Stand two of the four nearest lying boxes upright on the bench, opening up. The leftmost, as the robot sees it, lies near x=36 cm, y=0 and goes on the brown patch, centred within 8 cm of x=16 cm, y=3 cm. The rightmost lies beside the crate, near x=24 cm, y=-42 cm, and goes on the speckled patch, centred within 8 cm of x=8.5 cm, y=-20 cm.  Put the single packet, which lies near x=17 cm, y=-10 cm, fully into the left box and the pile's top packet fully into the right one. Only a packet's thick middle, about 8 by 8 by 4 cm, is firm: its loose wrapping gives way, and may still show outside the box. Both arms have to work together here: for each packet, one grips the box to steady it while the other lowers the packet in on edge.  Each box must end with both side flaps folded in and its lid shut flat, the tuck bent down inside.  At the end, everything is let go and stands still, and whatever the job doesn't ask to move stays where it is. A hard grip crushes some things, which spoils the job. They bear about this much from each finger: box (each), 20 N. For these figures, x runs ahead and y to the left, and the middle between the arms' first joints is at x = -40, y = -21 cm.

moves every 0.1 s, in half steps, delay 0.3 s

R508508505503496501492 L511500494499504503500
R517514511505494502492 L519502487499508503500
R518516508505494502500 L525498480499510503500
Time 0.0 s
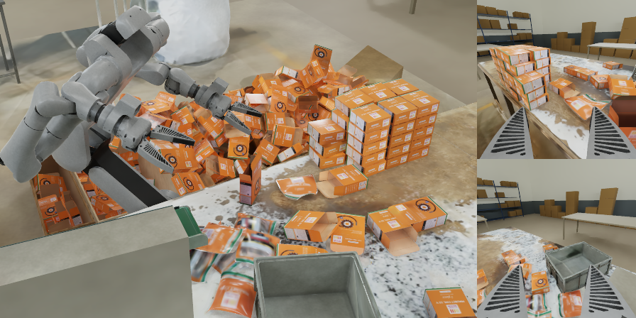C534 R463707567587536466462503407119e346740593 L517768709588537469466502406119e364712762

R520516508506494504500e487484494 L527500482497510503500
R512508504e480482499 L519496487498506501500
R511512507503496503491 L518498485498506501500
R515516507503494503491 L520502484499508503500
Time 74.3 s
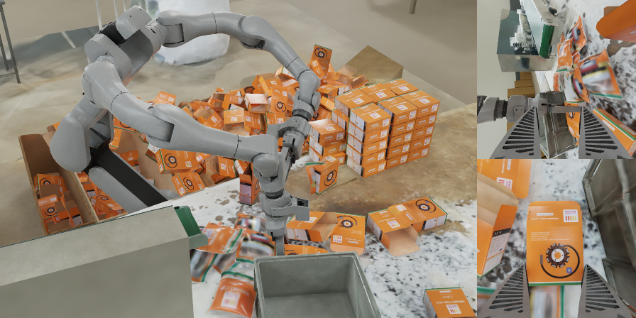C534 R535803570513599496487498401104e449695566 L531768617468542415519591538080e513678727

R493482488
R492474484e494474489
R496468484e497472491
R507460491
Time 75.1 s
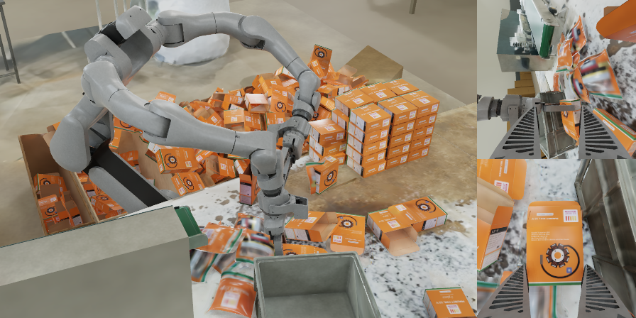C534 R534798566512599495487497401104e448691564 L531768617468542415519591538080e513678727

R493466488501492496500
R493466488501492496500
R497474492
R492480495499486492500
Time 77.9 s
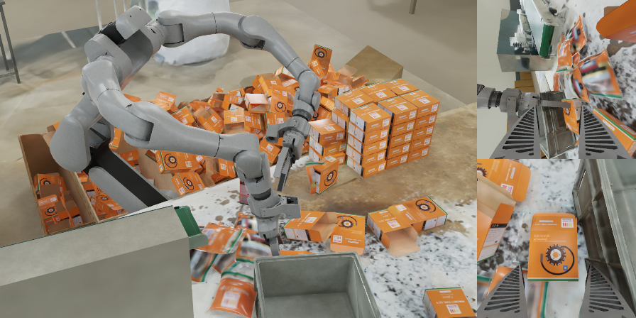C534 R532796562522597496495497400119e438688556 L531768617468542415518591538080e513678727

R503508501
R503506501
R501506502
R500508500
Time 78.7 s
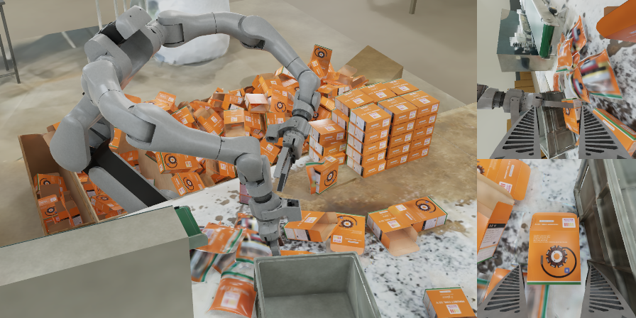C534 R533799563522597496494497400119e438690557 L531768617468542415518591538080e513678727

R500506500
R500508500
R500508500
R500508500
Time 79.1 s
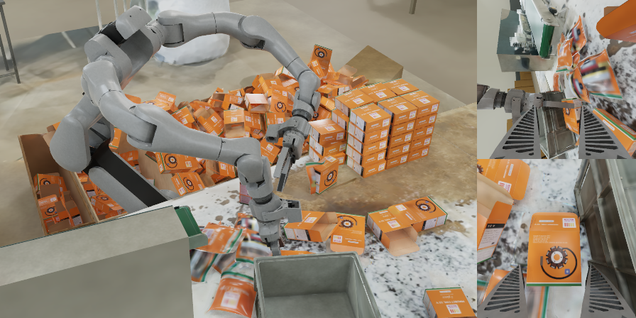C534 R533800563522597496494497400119e439690557 L531768617468542415518591538080e513678727

R500506500
R500506500501502502495
R500504500501502502495
R495504504503500501495
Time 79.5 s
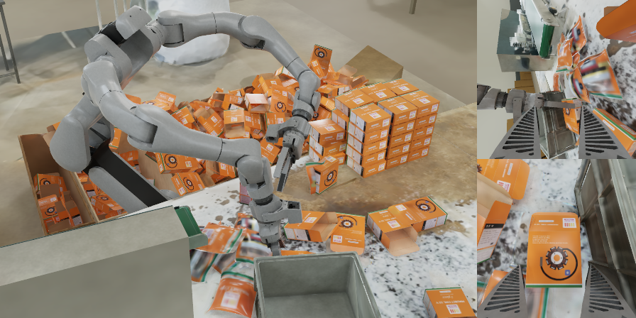C534 R534801563522597496494497400119e439691557 L531768617468542415518591538080e513678727

R494504507503500501495
R494504502501500502495
R497502503500500500495
hold
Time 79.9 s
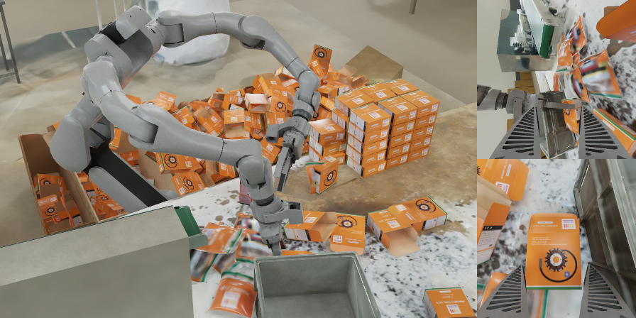C534 R534801562522597496494498400112e440691558 L531768617468542415518591538080e513678727

hold
hold
hold
hold
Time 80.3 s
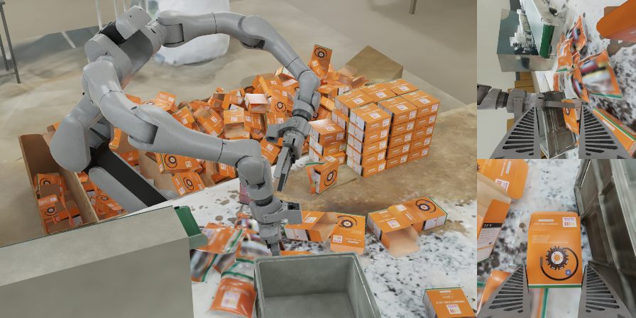C534 R533801562522598496494497400105e439691558 L531768617468542415518591538080e513678727

R500500500500500500495
R500500500500500500495
hold
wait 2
R500500500500500500495
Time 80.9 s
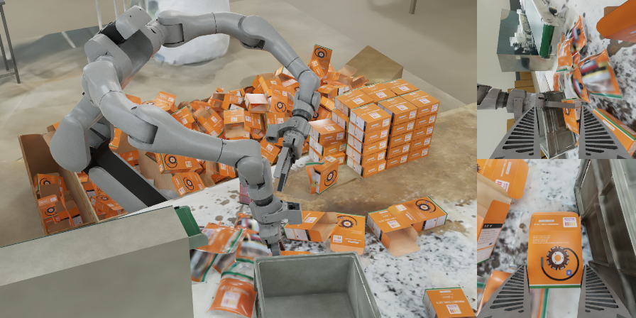C534 R533801563522597496494498400102e439691558 L531768617468542415518591538080e513678727

R500500500500500500495
R500500500500500500495
R500500500500500500507
hold
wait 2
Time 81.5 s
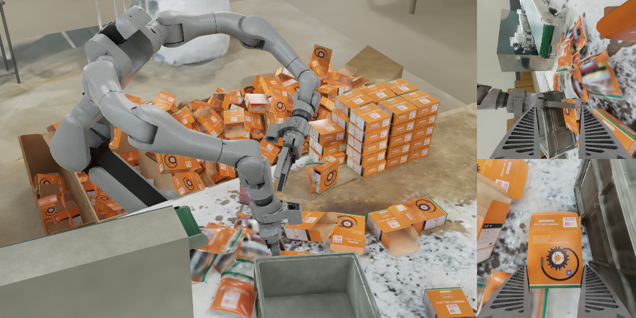C534 R533801563522597496494498400101e439691558 L531768617468542415518591538080e513678727

hold
hold
R500500500500500500514
R500500500500500500510
R500500500500500500505
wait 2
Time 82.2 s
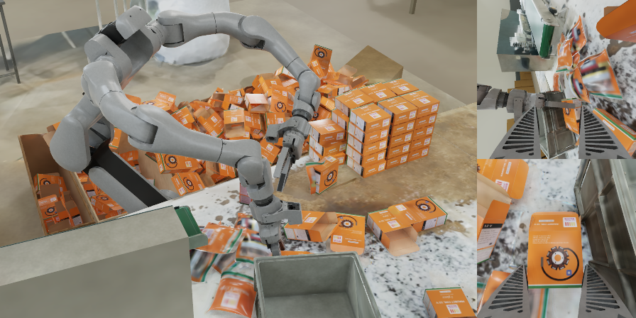C534 R533801563522597496494498400108e439691558 L531768617468542415518591538080e513678727

hold
R500502500
R498504501
R500504500
R500504500501498502500
R499506498
R496506495
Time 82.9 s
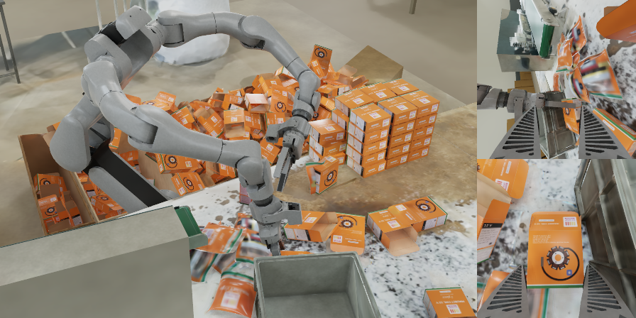C534 R533802563522597496494498400111e439691558 L531768617468542415518591538080e513678727

R496504495498498501495
R496504495498498501495
R497504497
R497502497
